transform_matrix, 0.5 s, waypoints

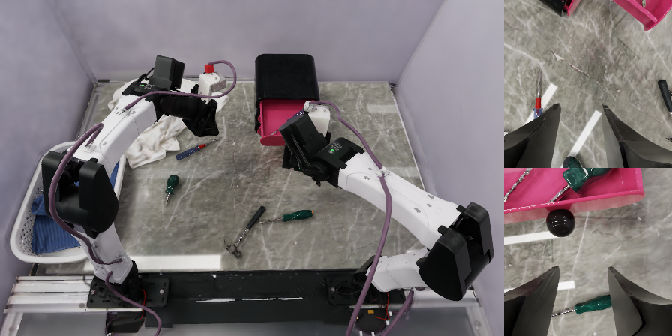R 307 -144 172, 72 -9 -69, -13 -99 0, 55. L 404 97 186, 31 -69 -66, -83 -53 16, 46. Camera -124 9 860, 50 -3 -86, -2 -100 2
right matrix: 0.684 -0.129 0.718 0.307 -0.093 -0.992 -0.090 -0.144 0.723 -0.005 -0.691 0.172; gripper: 0.055
left matrix: 0.463 -0.830 0.312 0.404 -0.494 -0.533 -0.687 0.097 0.736 0.164 -0.656 0.186; gripper: 0.046

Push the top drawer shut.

right matrix: 0.685 -0.129 0.717 0.307 -0.091 -0.992 -0.091 -0.144 0.723 -0.003 -0.691 0.172; gripper: 0.056
left matrix: 0.476 -0.848 0.233 0.428 -0.589 -0.504 -0.632 0.176 0.653 0.163 -0.739 0.104
